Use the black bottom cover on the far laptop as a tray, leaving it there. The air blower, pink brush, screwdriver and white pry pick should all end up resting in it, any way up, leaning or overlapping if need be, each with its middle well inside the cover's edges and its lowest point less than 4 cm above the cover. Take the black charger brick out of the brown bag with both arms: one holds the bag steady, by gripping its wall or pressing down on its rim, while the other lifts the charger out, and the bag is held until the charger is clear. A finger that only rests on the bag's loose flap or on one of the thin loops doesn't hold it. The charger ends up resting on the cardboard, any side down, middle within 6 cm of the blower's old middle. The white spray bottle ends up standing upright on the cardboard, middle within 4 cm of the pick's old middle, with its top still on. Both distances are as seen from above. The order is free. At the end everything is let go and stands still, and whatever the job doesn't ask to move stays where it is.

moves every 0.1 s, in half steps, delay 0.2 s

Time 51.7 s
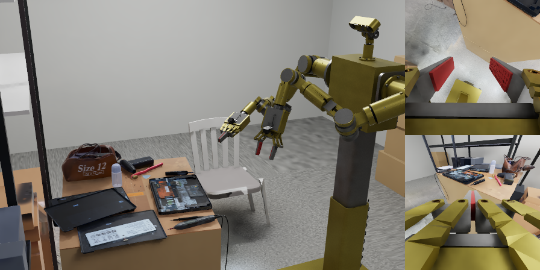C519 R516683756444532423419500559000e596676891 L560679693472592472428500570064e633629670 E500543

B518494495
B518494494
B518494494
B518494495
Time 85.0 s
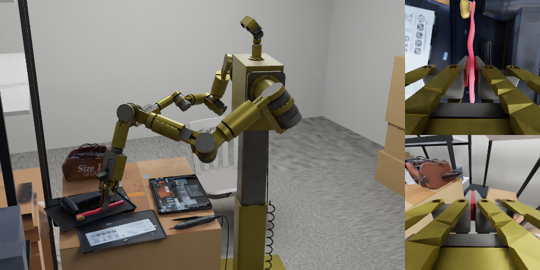C519 R395683798428532439435500576000e505676910 L407697619475595481439500579009e499638627 E500543

R544514429496478503500 L523444535498522498530
R559518407493474505500 L536438559497544494511
R566520400494472503500 L537454570495554493500
R569520394494470503500e470492484 L535468569493558495500e504510499
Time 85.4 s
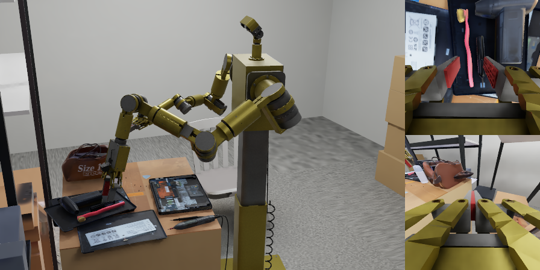C519 R402685787435528429426500567000e504676909 L411688625474595483449501586044e499637626 E500543

R568522396493470505500e464490479 L533478569495558495500e501512504
R569522394495468505500 L533484571495560493500
R566522396496470503500 L533484569493560493500
R564518396493470505500 L533482567493558493500
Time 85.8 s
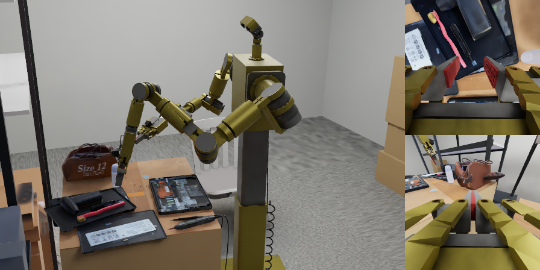C519 R417690764453522415413500549000e499676904 L419681640473596490491508599045e500637625 E500543

R561520389493472505500 L533484567495558493500
R555522386496476503500 L531484569495560493500
R543522389496484501500 L527490568493560493500e484498526
R530526397498490502500 L521498567493558493500e484500532
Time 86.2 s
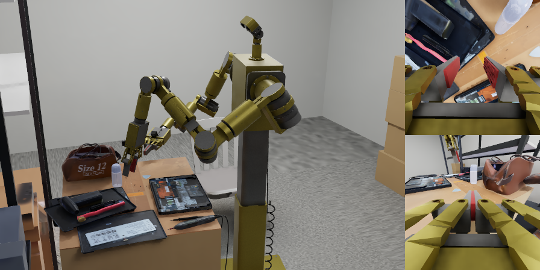C519 R431695740472517406404499529000e491676892 L426678655476597498537511592045e499636626 E500543

R522520410 L513506570495558493500
R512518429 L507512566495558493500
R509510449 L499522564495560493500
R507506463 L493528564493560493500
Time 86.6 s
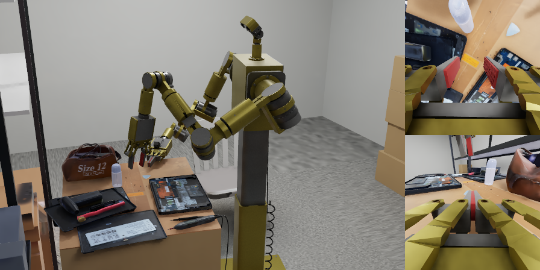C519 R437700720478516404402499522000e488678875 L431678670482598502575512565045e496635632 E500543

R502502482 L492534561493558493500e478502556
L488540561495558491500e480504562
L495544564495558491500
L504540563493558493500
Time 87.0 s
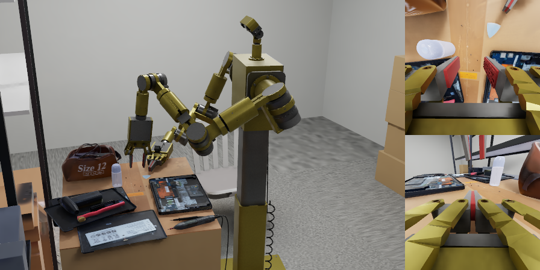C519 R438701713479515403402499521000e489680867 L429685683489599504597509523045e492633641 E500543

L513532556493554493500
L521530551495552493500
L525524540497542495500e499524540
Re508506497 L526518532497534495500e501528538
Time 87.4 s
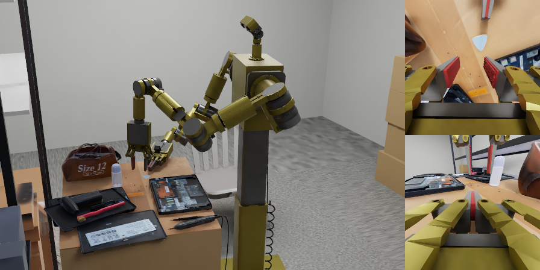C519 R438701713479515403402499521000e489680867 L430693696497600503598504479045e489633651 E500543

Re508506497 L521514527499524496500
L514510516498516498500
L507504507498508500500
hold
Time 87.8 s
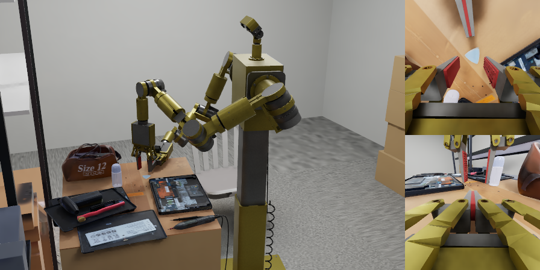C519 R438701713478515404402498522000e489680867 L435697702500600501590501457045e489636656 E500543

hold
hold
hold
hold
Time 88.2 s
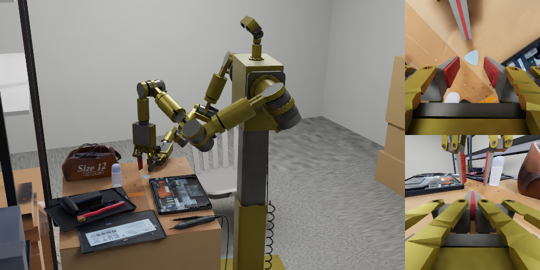C519 R438702713478515404402498522000e490680867 L435697703500600500589500455045e489636657 E500543

L498516502
L497532504500498498500
L500530502
L500522500
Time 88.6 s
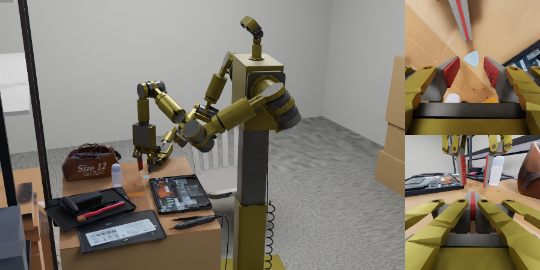C519 R438702713478515404402498522000e490681867 L435700703500600500589500455045e489637657 E500543

L500516500e505520509
L500510500e505518509
L502504502
hold
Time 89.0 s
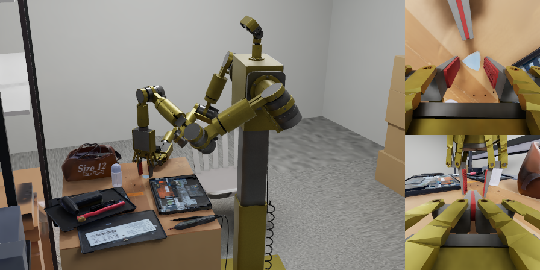C519 R438702713478515404402498522000e490681867 L435704703501600500590499456045e490640658 E500543

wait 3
L500502500
L500504500
L500506500
hold
hold
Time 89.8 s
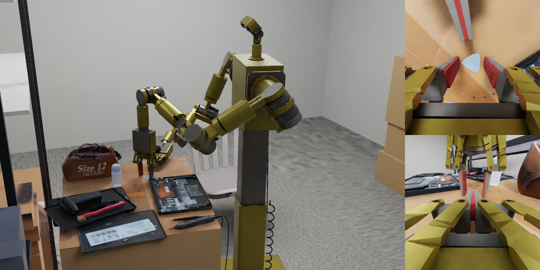C519 R438702713478515404402498522000e490681867 L435705703501600500590499456045e490641659 E500543

L500498500
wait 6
L500500502
hold
hold
hold
L500500500
L500502500
hold
hold
hold
L500498500
hold
L500500500500500502494
L500500500499500504494
L500500500500500502494
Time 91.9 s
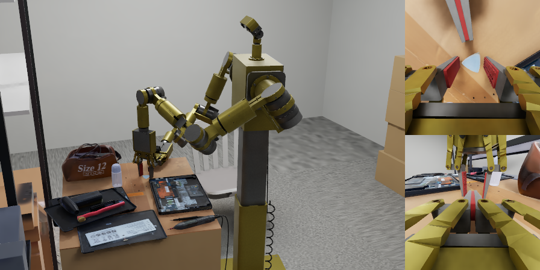C519 R438702713479515404402498521000e489681867 L435705703501600500590499456044e490642659 E500543

hold
hold
hold
hold
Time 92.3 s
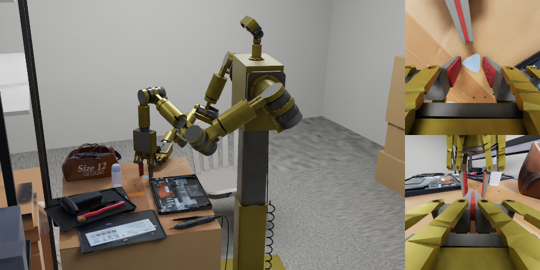C519 R438702713479515404402498521000e489681867 L435705703500600500590500455039e491642658 E500543

L500498500
L500496500
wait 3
L500500500500500500495
L500500500500500498495
L500498500500500498495
L500498500500500500495
L500500500500500500495
hold
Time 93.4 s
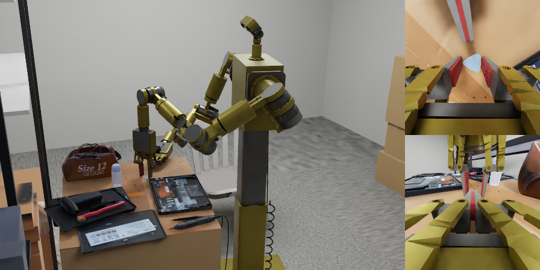C519 R438702713479515404402498521000e489681867 L435705703500600500590500456034e490642658 E500543

L500500500500500500507
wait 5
L500486500500490500500
L500474500500482500500
L498464500500476500500
L500460500500474502500
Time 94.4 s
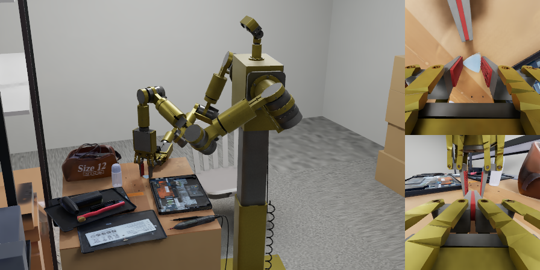C519 R438702713479515404402498521000e489681867 L436704703501600500592499460034e490641659 E500543

R492500473 L500470502500480502500
R481500445 L498478502502486500500
R481498447 L498488502502492500500
R486498456
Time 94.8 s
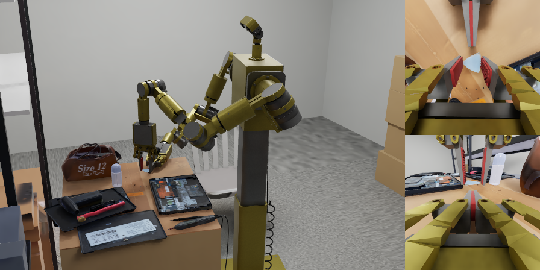C519 R437703709478516404402499522000e489680864 L435697703500600500597500476034e489639660 E500543

R493496477
R497498494
hold
hold
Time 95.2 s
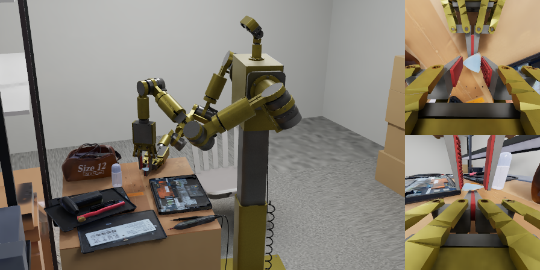C519 R435702702479515404402499521000e488678855 L435696703500600500598500478034e489638660 E500543

hold
R504496501
R506492501
R504484499
R500482500
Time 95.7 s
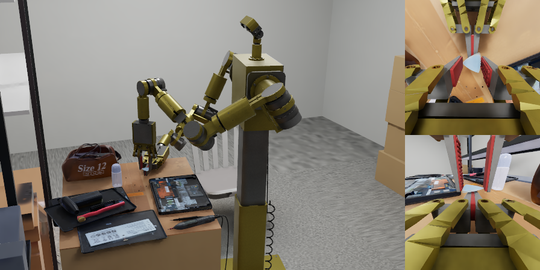C519 R435701702479515403402499521000e488678855 L435696703500600500598500479034e489638660 E500543

R500478500
R500472500
R500482500
R500490498
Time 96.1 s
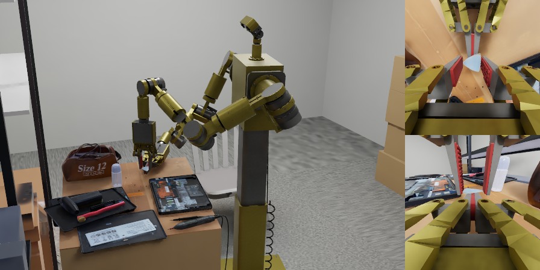C519 R435699702478517404402499522000e486677856 L435695704499600501598501478034e489638660 E500543

R502492498
R502494498
R500496498
R500496498
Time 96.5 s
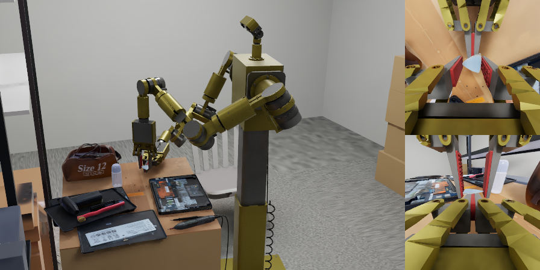C519 R434698702478517404402499522000e486676857 L435695704499600501598501479034e489638660 E500543

hold
hold
hold
L499490496500490500500
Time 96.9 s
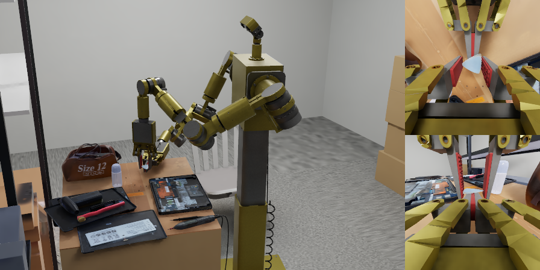C519 R434697702478516404402499522000e486676857 L435695703499600501598501479034e489638660 E500543

L497480490502480502500
R493498523498502500500 L489474478507466507500
R483498548498506500500 L482472467509452509500
R463488578498510498500 L480480455509446509500
R446476598494510497500 L476488450509446509500
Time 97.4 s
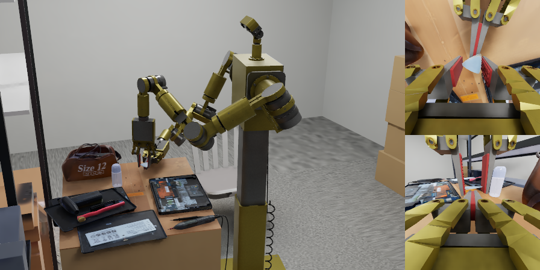C519 R434694705478514404403499522000e486677860 L434691700496600503600504500034e490639658 E500543

R427460591494512497500 L475494446509444509500
R412446581495514495500 L475496444509444509500
R408434568494512497500 L473500444509444509500
R409434560496512499500 L473500444509444509500
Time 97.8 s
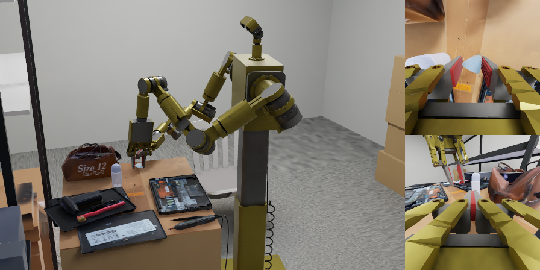C519 R422687723470511405405502531000e485676873 L428688690486599506590510542034e492644651 E500543

R418440554496510499500 L474502442511444510500
R429448545496508497500 L474502442511446510500
R440458538496508497500 L474502442509444507500
R453466532496508499500e491484509 L473502444509444507500
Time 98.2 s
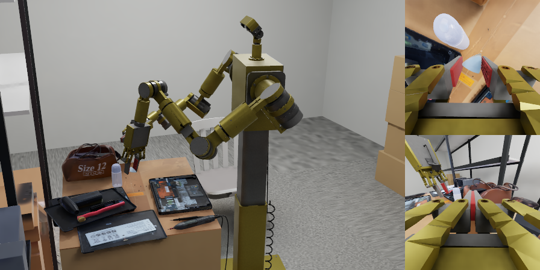C519 R403674735462508408408506538000e479668880 L422688677477597506563511577034e496649647 E500543

R465476521 L472502442509446509500
R476484515 L474504440509444509500
R489492509 L474506442509446509500
R496500503e504506497 L471510444509450509500
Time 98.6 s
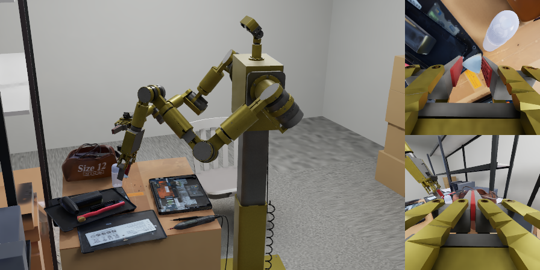C519 R394667741459506409409507542000e476664883 L416688664468595500523507597034e498653646 E500543

Re507510495 L471516448507456507500
L470520452505462505500
L471526460504476503500
L474532470502490500500
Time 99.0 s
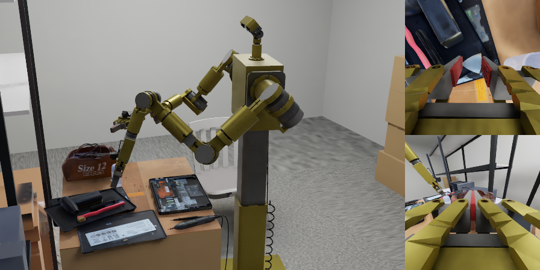C519 R393666742458506409409507542000e476664883 L409691652463593493486502599034e500655646 E500543

L481526479
L490518487
L495510493
hold
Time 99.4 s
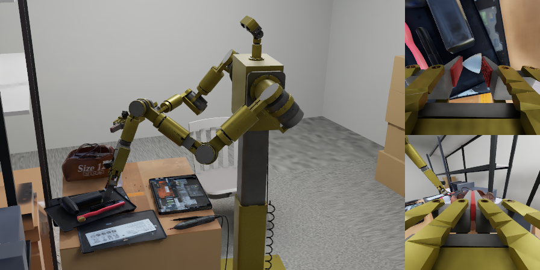C519 R393666742458506409409507542000e476664883 L404697647463593492478500598034e500655646 E500543

hold
hold
hold
R495500475 L500498500500500500518
R489500450 L500498500500500500518
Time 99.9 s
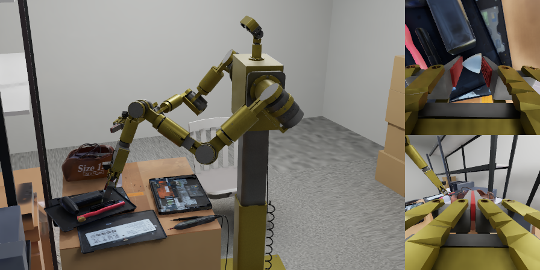C519 R393666742458506409409507542000e476664882 L404697646463593492478500598034e500655646 E500543

R483504419500502500500 L502478502500502502515
R479510396 L504458503500504502505
R486532422 L504426513499504504500
R495548449 L507400521499506504500
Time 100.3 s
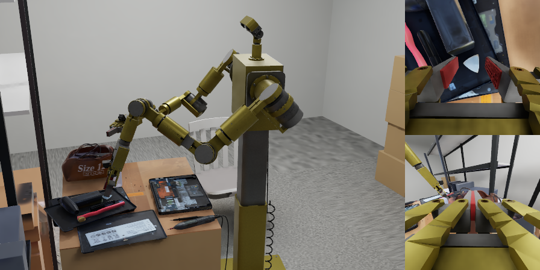C519 R389669727457507410410507543000e475665869 L404694647463593492480500598050e498653646 E500543

R499544476 L500412559499508504500
R501532494 L489430593499508506500
R500518500 L485454611499508506500
R498508500 L484472617499508506500
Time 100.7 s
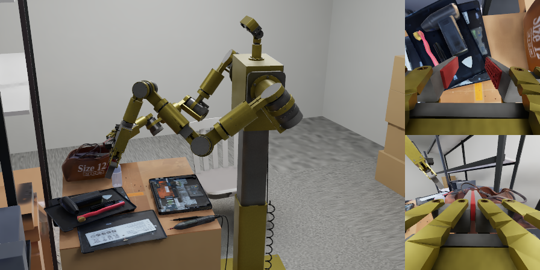C519 R389675719458505409410507542000e477667856 L405677654460592493483500599050e495647649 E500543

L485478621499508504500
L486478619499508504500
L485480613499508504500e486468543
L486482605499506504500e487462533
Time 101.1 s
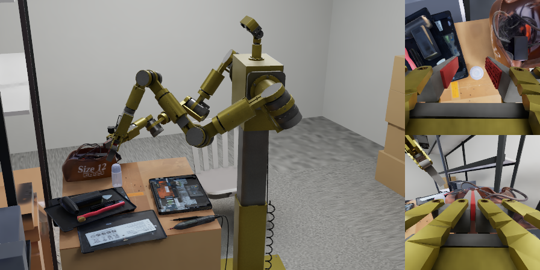C519 R389676719458505409409507542000e478667855 L402671680457590495489500599050e491643662 E500543

L489484583499506504500
L492486572
L495490552
L495492536500502502500e494476499
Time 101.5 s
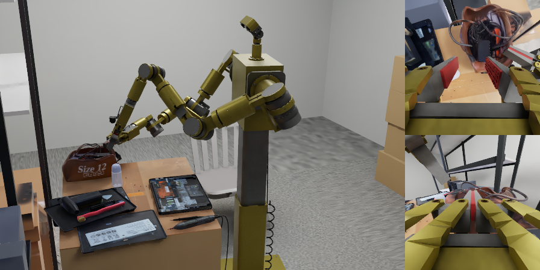C519 R389676719458505409409507542000e478667855 L399668700454589497493500600050e489637670 E500543

L498496518e494482487
hold
hold
hold
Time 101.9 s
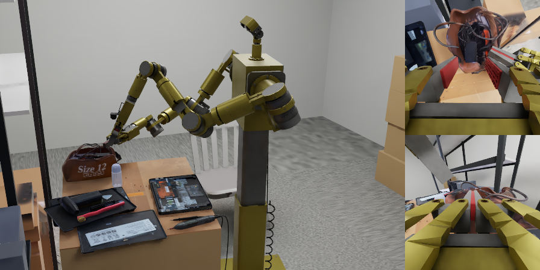C519 R389676719458505409409507542000e478667855 L398667707454589498495500600050e488633672 E500543

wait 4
L488518498500498498500
L478536495500494498500
L475548495500494498500
L470558496500496498500e499498492
L476552497e498496488
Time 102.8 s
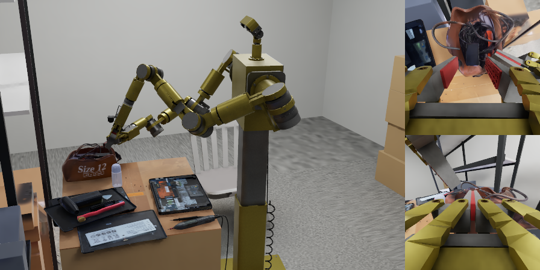C519 R389676719458505409409507542000e478667855 L395672706454589497492499600050e488633672 E500543

L481542491
L486530498
L490522499
L496512499
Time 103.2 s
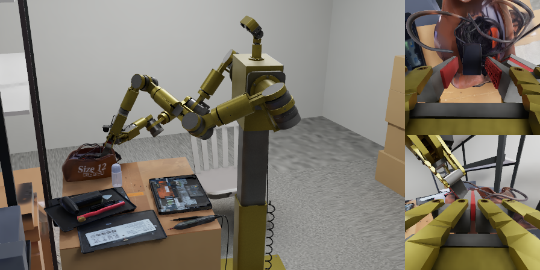C519 R389676719458505409409507542000e478667855 L390681706454589497490499600050e488633671 E500543

L500502500e497494492
Le497494492
L499500496
hold
